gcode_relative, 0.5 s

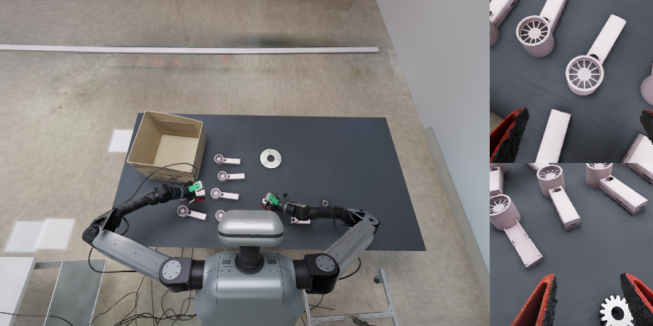R 317 -94 122, 35 75 -56, 88 -47 -8, 47. L 368 247 149, 25 -56 -79, -93 -38 -2, 81. Camera 73 28 1246, 39 -2 -92, -1 -100 2

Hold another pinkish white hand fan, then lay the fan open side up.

T1 G91 G1 X-1.5 Y26.7 Z5.7 A-1.6 B-3.2 C10.4 S48.0
T2 G91 G1 X6.9 Y-21.0 Z-51.7 A2.1 B0.7 C0.8 S81.6
